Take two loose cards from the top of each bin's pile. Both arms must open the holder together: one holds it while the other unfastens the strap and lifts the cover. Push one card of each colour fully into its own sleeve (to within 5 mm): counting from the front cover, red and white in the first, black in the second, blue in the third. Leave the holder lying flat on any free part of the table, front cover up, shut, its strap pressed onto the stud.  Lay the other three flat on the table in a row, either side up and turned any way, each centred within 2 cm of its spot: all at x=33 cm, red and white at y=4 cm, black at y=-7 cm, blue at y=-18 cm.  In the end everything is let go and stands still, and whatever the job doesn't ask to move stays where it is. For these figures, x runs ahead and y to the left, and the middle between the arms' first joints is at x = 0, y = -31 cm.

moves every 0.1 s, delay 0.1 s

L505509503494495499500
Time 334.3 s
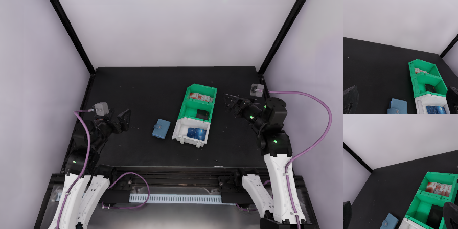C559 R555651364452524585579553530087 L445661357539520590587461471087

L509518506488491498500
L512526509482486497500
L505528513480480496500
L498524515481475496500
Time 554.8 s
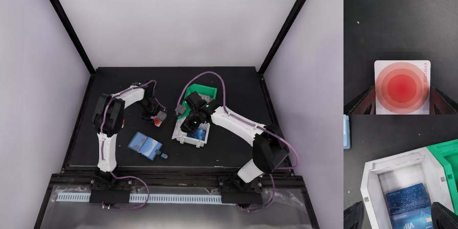C559 R514707362466592517551503586064 L476732384529595486453502412053

L528501504500506498500
L519504503500504498500
L513507504500502498500
L510509506
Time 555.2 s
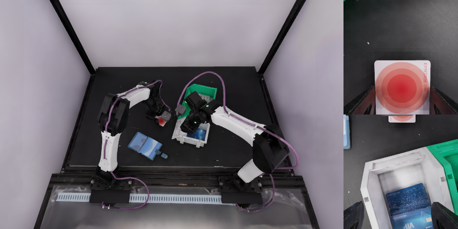C559 R514707362466592517551503586064 L480733384528595485449501414053

L509511506
L510512506501501497500
L510512507502501497500
L510512507502502497500
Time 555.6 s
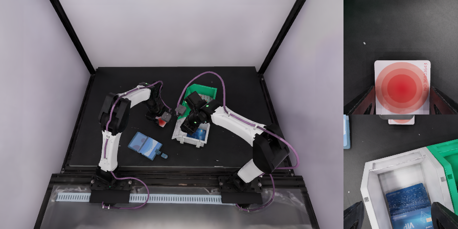C559 R514707362466592517551503586064 L480735384528595484449501414053

L509511505501502497500
L508510504
L508508504
L508507503
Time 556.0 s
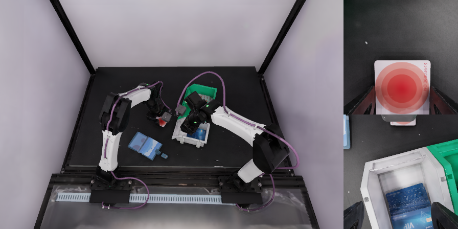C559 R514707362466592517551503586064 L481736384528595485449501414053

L508507503
L508507503
L508506503
L507502502
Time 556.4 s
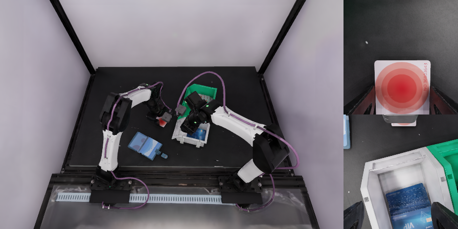C559 R514707362466592517551503586064 L481737385528595484449501414053

L506500502
L505500501
L504500501
L503500501
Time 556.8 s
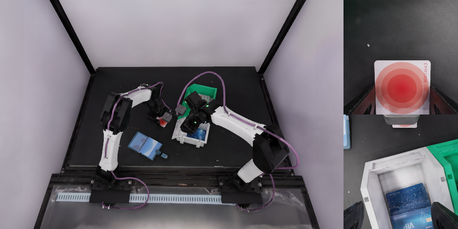C559 R514707362466592517551503586064 L482737385529594484449502414053

L502500501
hold
hold
hold
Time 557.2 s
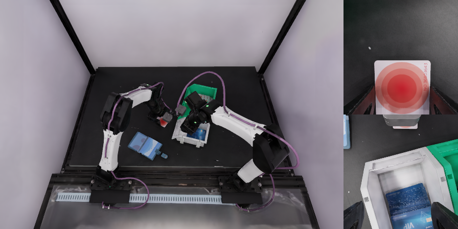C559 R514707362466592517551503586064 L483737385530594484448502415053

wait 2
L500500501500500501514
L500499501500500501514
L499500500500499501511
L497500497
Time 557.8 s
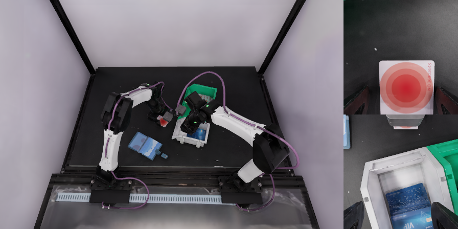C559 R514707362466593517551503586064 L483737386530594485448504415066

L497500497
L497500497
L496489496
L494479496
L489473494498494501500
L484468493498488501500
L478465494500481500500
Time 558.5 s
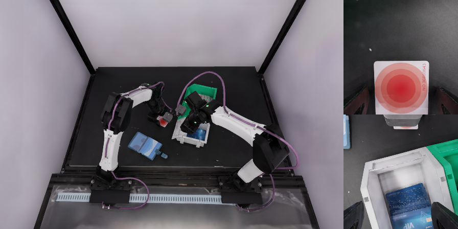C559 R514707362466593517551503586064 L483737384529594483448500414066

L472464493500474499500
L468466495500469499500
L468470500501466498500
L471473500501466498500
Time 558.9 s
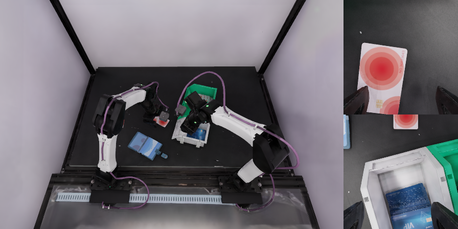C559 R514707362466593517551503586064 L475731381531594488468498405066

L472475499500466498500
L472474500501466498500
L472474500501466497500
R488503509 L472476499501467498500
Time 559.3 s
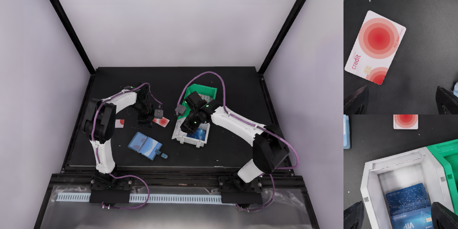C559 R514707362466593517551503586064 L467727379533594495496496400066

R476506517 L473476500501468498500
R472506520 L478480501502474498500
R463501525502500502500 L478482501502475499500
R459496526504500504500 L477483500502475499500
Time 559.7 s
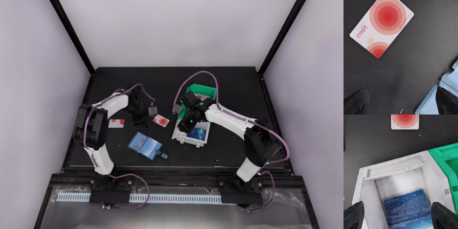C559 R510713366469594514551504586064 L461724377535594501519495402066

R458495528504500504500 L477483500501476499500
R457500528504501504500 L475482500502475500500
R458503527503501503500 L474482500502474500500
R461502525503501503500 L475484499502476500500
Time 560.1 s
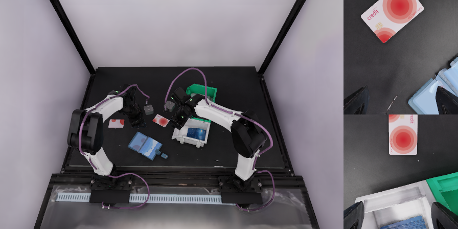C559 R500715374468594515551503586064 L456721376535594506537493407066

R461506524502500503500 L473483499502474500500
R462510524502500503500 L472483499502473501500
R466510520502500502500 L475485499501476501500
R466515519502500502500 L474485499501475501500
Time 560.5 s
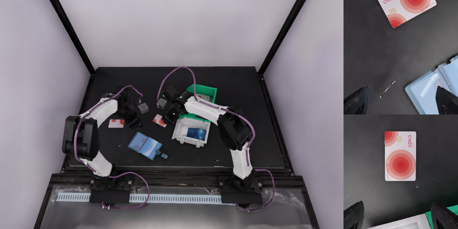C559 R490721381468594515551503586064 L450718375533594512554492416066

R466517519503500502500 L473485498501474501500
R468513518503500503500 L474487496500476501500
R467515519503501503500 L473486495501475501500
R468514518503501503500 L474486495501476501500
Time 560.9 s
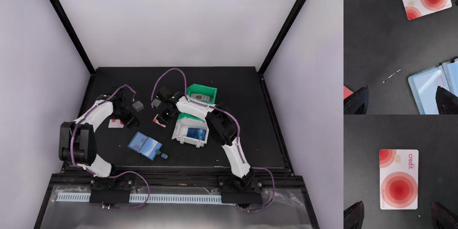C559 R484729385469594515551503586064 L445716375530594518568492427066

R467512519503501504500 L474489493500476501500
R475507513503500503500 L479490494500481501500
R483499508502500503500 L478490494500480501500
R488493504502500503500 L476490492499479501500
